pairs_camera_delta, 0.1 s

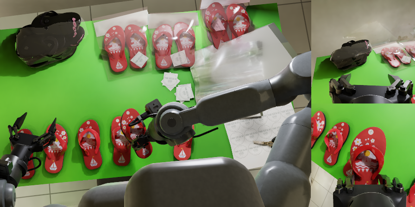R -49 126 1245, -33 28 90, 77 -47 43, 59. L -336 39 1117, 17 -69 71, 98 18 -6, 89. Camera 1339, 0 -16 -99

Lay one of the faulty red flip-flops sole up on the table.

R: position x=-10 y=-10 z=-9 rotation rx=+0.5 ry=-8.5 rz=-2.2 grip=-15 | L: position x=-1 y=+0 z=-1
